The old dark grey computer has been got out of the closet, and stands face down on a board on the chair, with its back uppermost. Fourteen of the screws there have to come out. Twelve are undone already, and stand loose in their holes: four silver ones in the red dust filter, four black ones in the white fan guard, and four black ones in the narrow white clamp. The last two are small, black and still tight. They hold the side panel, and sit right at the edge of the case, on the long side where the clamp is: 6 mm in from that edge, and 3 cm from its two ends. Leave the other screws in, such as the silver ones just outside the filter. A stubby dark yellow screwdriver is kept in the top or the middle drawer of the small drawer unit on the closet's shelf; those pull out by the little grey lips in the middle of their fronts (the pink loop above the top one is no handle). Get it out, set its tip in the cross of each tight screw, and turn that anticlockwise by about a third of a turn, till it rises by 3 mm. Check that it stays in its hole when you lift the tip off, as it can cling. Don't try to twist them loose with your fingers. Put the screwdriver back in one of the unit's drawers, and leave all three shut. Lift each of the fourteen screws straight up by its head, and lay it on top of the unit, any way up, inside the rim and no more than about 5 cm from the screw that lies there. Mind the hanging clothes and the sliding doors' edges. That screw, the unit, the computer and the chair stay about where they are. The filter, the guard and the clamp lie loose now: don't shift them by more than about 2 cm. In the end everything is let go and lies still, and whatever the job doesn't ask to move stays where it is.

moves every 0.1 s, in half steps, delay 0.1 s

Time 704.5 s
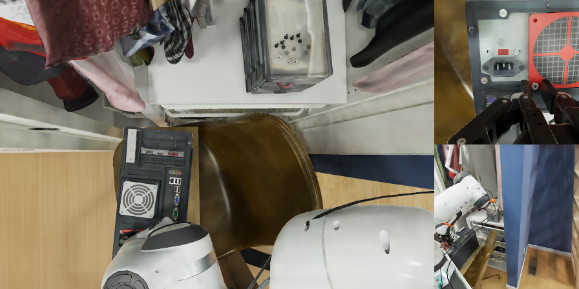C585 R477707198500600500400500509021e570569205

hold
hold
hold
hold
R502498501501498498480
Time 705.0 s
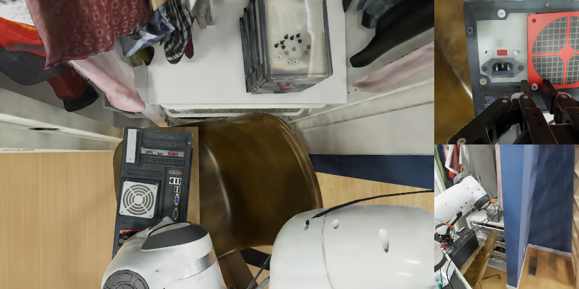C585 R477707198499600500400499510021e570569205

R502498501501498498480
R502498501501498498484
R502498501501498498493
R502498501501498498495
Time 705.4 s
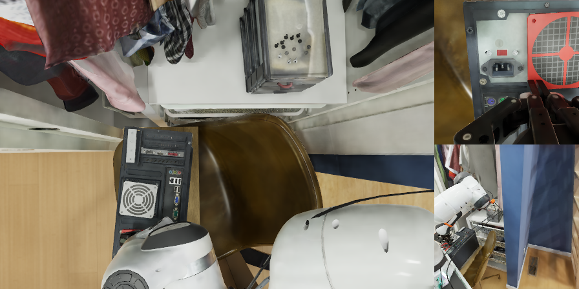C585 R477707198499600500400499510006e570569205

R504498501501500498495
R504498501501500498495
R504498501
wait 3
R504496501
R504494501
R506492500
R507490498
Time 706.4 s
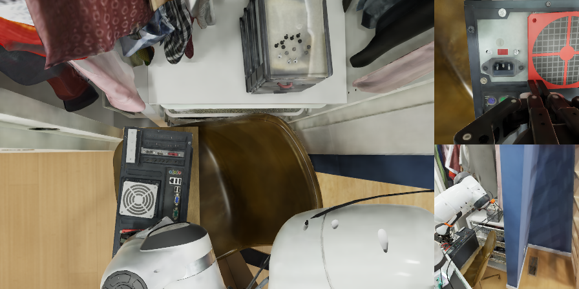C585 R477707198500600500400500509006e570569206

R508488497
R510486497
R510484495
R510482495
R509478493
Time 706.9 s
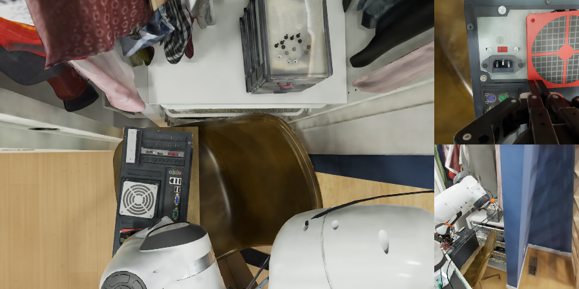C585 R477706199500600501400500509006e570568205

R510476491
R512466490
R512458490
R540440513
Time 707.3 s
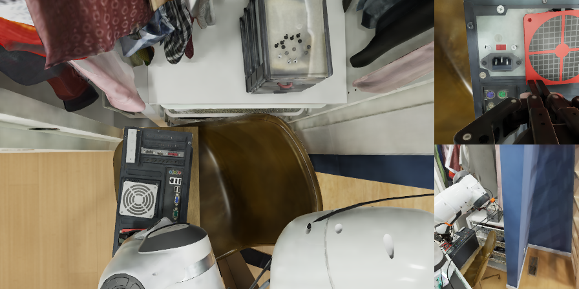C585 R477704199500600501400500510006e571566204

R568426535501500498495
R591410559504502495495
R602400569507502494495
R601394571509502493495
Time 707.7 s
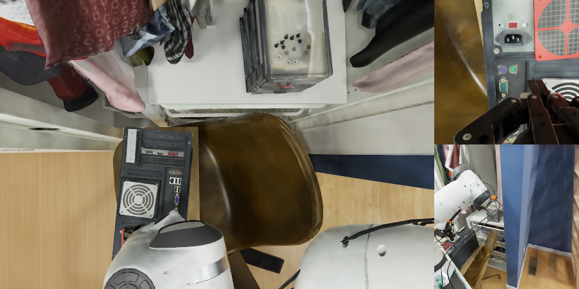C585 R485693208501600503401501511006e578557196

R597390571511502494495
R590392571511502494495
R587392574511502494495
R584396577511500494495
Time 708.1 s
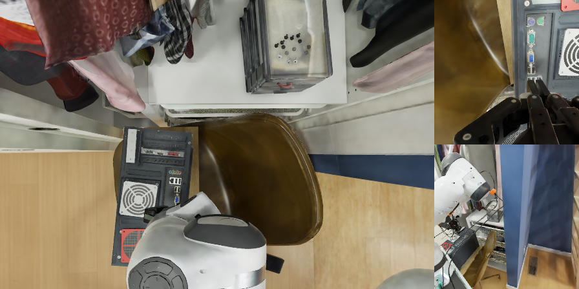C585 R498677221505599509401504513006e585544181

R582396581512502492495
R583400585512502492495
R583400590512502492495
R582400600511502494495
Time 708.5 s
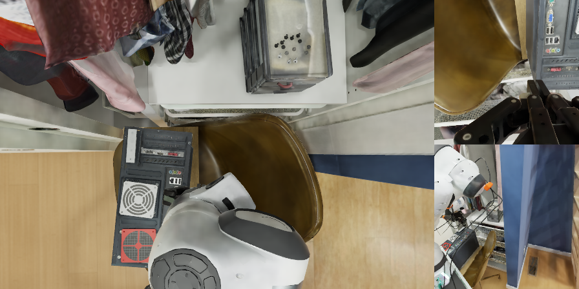C585 R509663232509598515401507514006e588536169

R581400606511504494495
R581402613510504495495
R581402617512504496495
R576414609510504495495
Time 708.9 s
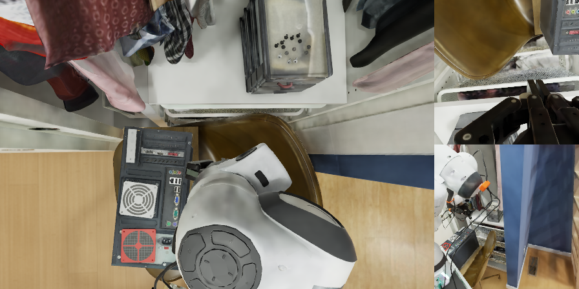C585 R519650247513597521402510516006e589533161

R569426599510504497495
R564434591508504497495
R550450566504504500495
R551456567504504500495
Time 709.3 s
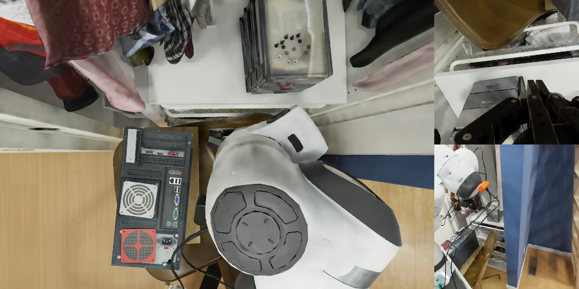C585 R527642259516595526402511517006e590533160

R556458573504504500495
R565456583507504498495
R557466569504504500495
R561476575505504498495
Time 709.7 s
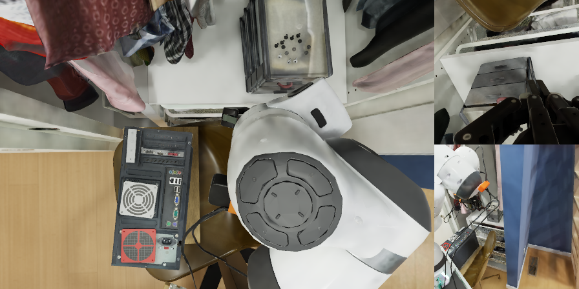C585 R533636267517594529402512519006e590533160

R563484582505504498495
R569486593508504497495
R559488581508504497495
R560498579508502497495
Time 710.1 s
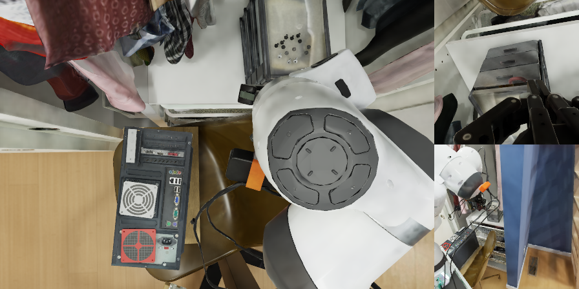C585 R539635276519594530403513521006e590534163

R557508574507502498495
R556514573507502498495
R553516568506500500495
R544514560507500503495
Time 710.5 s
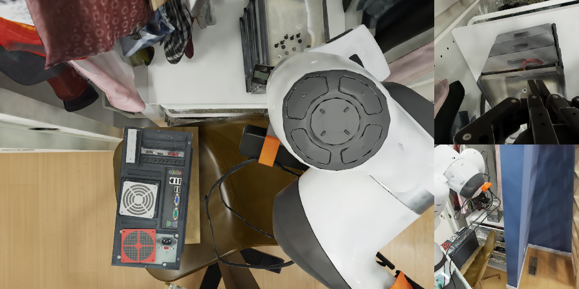C585 R545637283522593531404516522006e589536166

R536514552507500505495
R532516545505498504495
R530518539505498504495
R529518537504498506495
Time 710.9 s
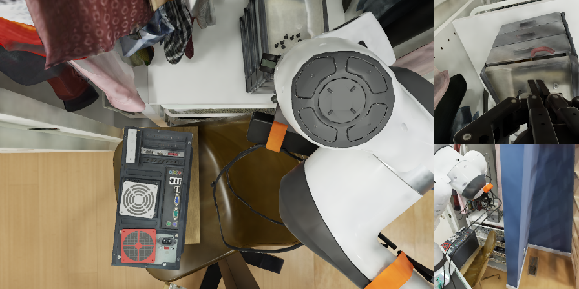C585 R547638287523592532404516522006e589537169

R527518536504498506495
R528518534504498506495
R526518533502498505495
R523514528
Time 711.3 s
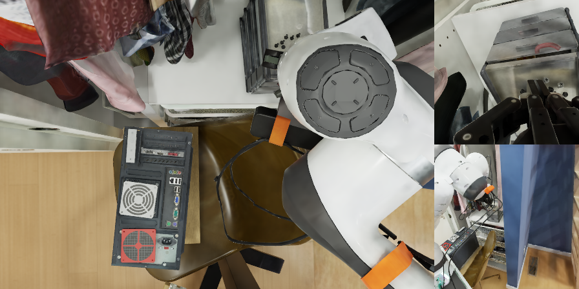C585 R549640289523592532404516522006e589539170

R522512526
R521508523
R520508521
R520508521
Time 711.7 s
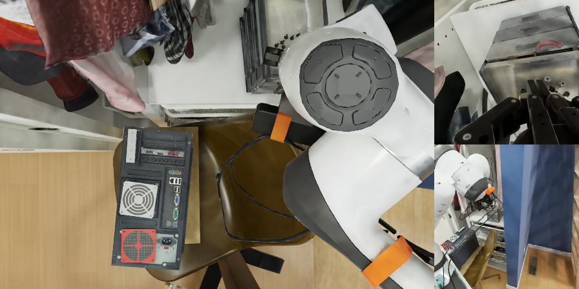C585 R549640290522592532404515522006e590540171

R521508519
R517508517
R511506511
R504504506
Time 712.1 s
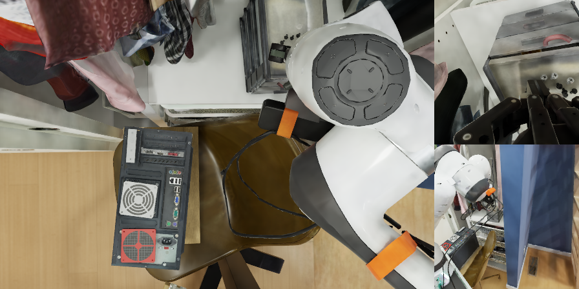C585 R551641292521592533403514522006e591541171

hold
hold
hold
hold
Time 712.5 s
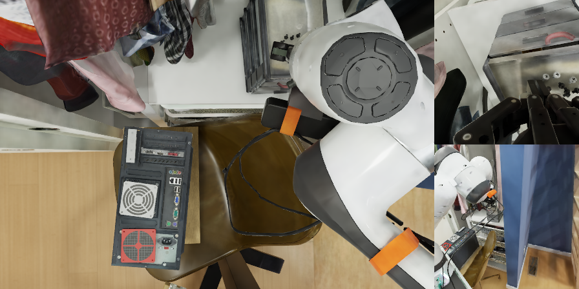C585 R551642292520592533403513522006e591541172

hold
hold
hold
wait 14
R499502497500502500514
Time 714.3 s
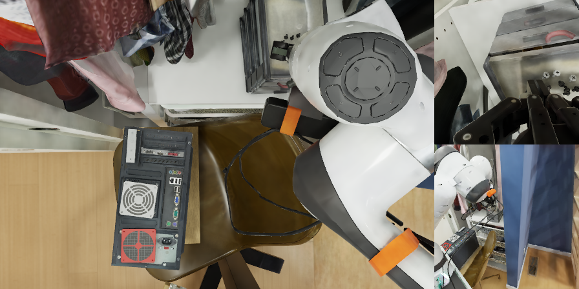C585 R551641292520592533403514522006e591541172

R499502497500502500512
R499502497500502500511
hold
hold
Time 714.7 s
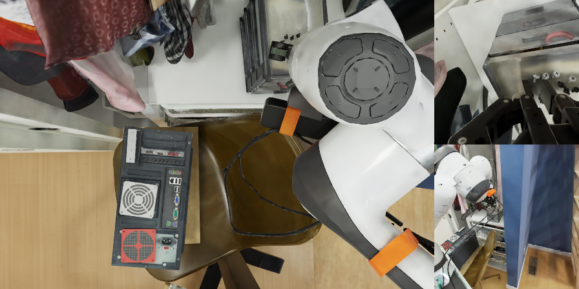C585 R551641292520592533403513522018e591541172

hold
hold
hold
hold
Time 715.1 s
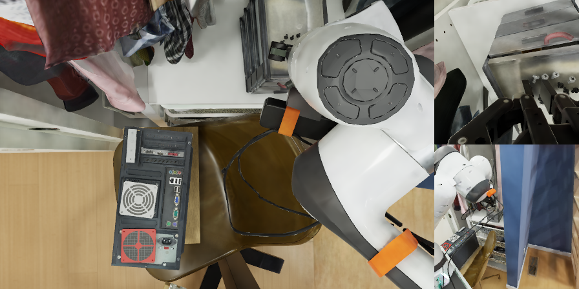C585 R551641292521592533403513522018e591541171

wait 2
R500470478502498501540
R499438457502496501540
R499432431507488505540
R501442408508480507540
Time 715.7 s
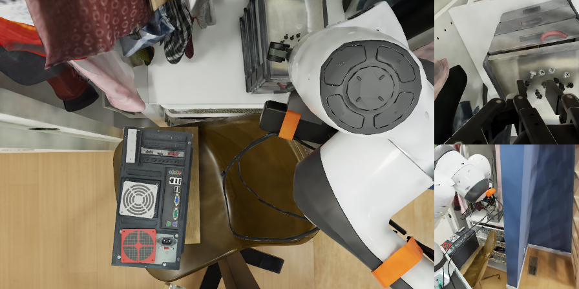C585 R550635289520591536403512521039e592539166

R500464406507476509540
R496476404508474512540
R491476411511472515533
R487470422514472514524
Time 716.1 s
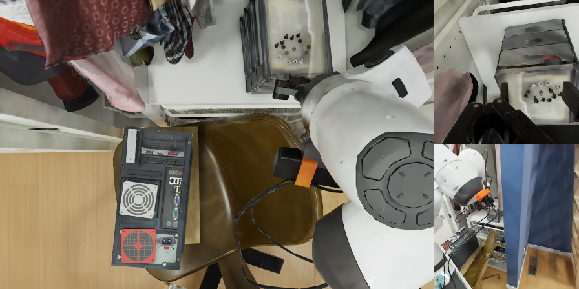C585 R550632274514591540401510512074e595535151

R489468451512478513515
R488462465514480514507
R487458478515482512500
R488456482515482512500
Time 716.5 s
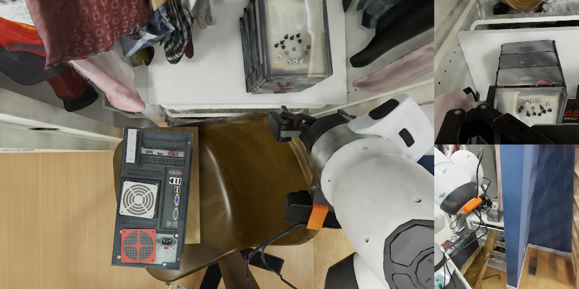C585 R549633265508590542400507504089e598535140

R491454486515484512500
R493454491515486512500
R495454496515486510500
R496454499515488510500
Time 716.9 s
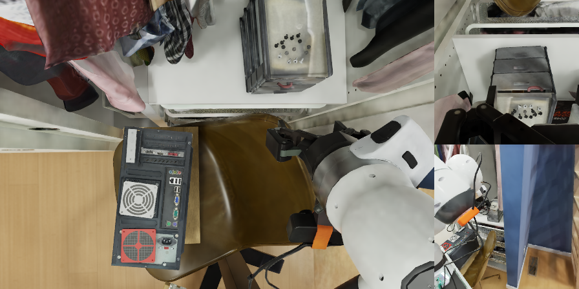C585 R548632260504590543400504500089e601537134

R497454501516488508500
R497452501516488508500
R500452506516490508500
R502454511514492508500
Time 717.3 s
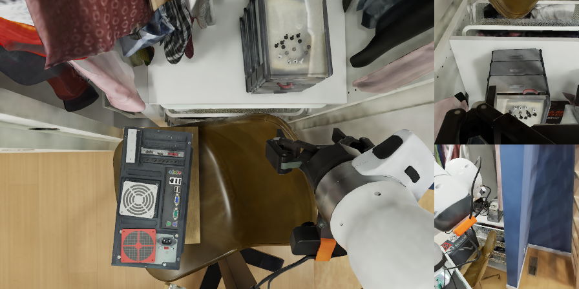C585 R547631257501590544400503497089e602539130

R502454518514492508500
R502456522513494505500
R502456522513494505500
R504456523513494505500
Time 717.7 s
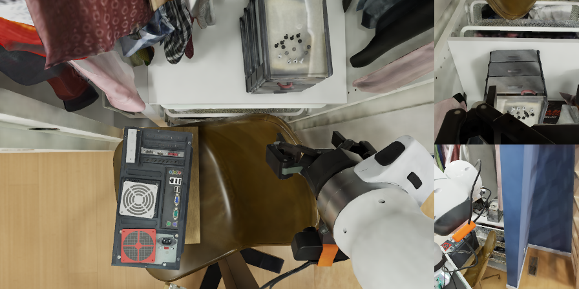C585 R547631256499589545400502496089e603540128

R505462519511496504500
R507472516507498503500
R506484511
R503494508
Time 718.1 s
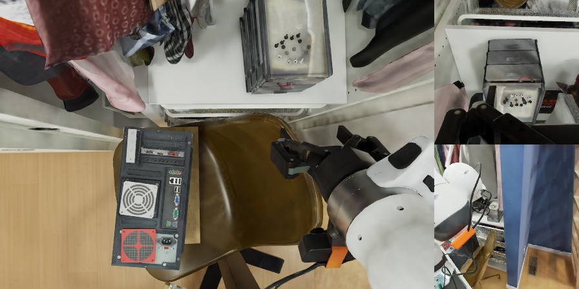C585 R548626258497587550400500494089e604542126

R500500504
R499502502
R499504502
R499504502
R499504502
R499504502
R499504502
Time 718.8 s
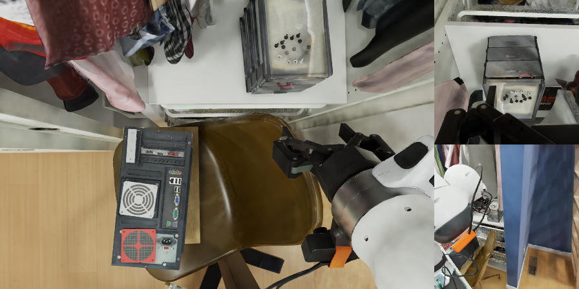C585 R547625259496586550400499493089e605543126

R501504503
R504504501
R504504501
R503504499
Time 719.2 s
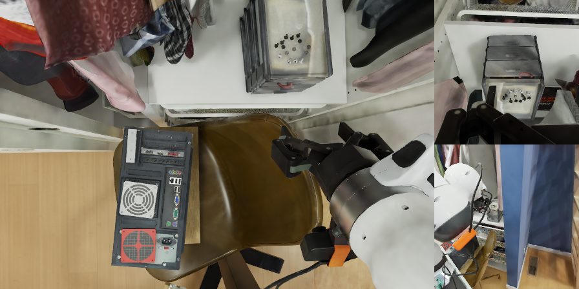C585 R547625259497587550400500493089e604542126

hold
hold
hold
hold
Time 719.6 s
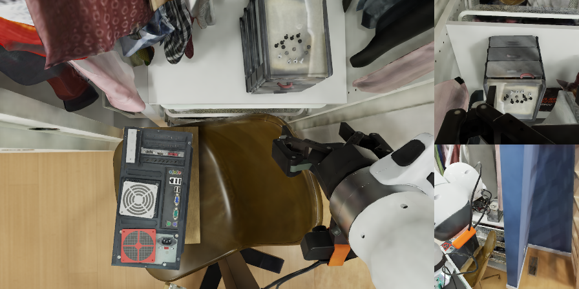C585 R548626259497587550400501494089e604542126

hold
hold
hold
hold
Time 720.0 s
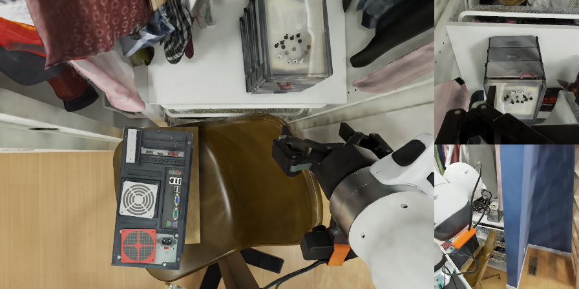C585 R548626259497587550400500494089e604542126

hold
hold
hold
hold
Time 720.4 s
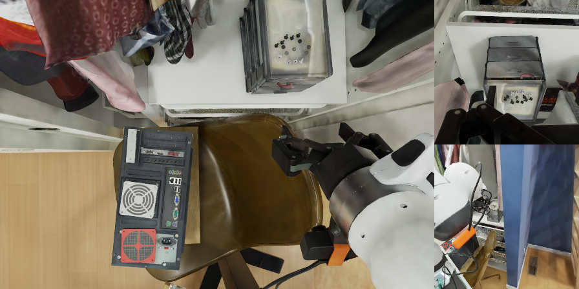C585 R548626259497587550400500494089e604542126

hold
hold
hold
hold
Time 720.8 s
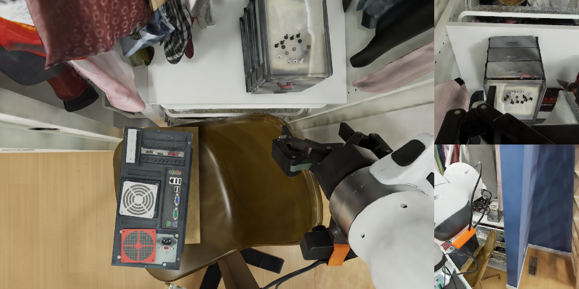C585 R548626259497587550400500494089e604542126

done
